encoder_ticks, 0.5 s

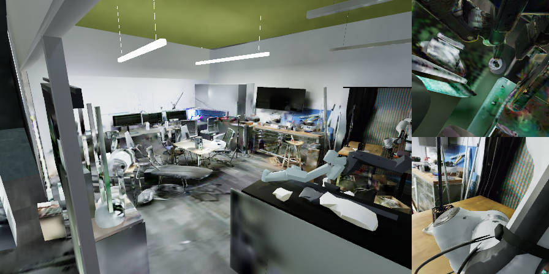R joints 21 3 23 -158 3 137 8, 186 198 34, -34 -23 -91, 53 -84 1, 20. Camera -24 4896 1231, 71 -66 -25, -68 -73 0
2287,2080,2307,252,2082,3602,2139,20

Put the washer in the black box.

2290,2089,2303,261,2092,3600,2134,21
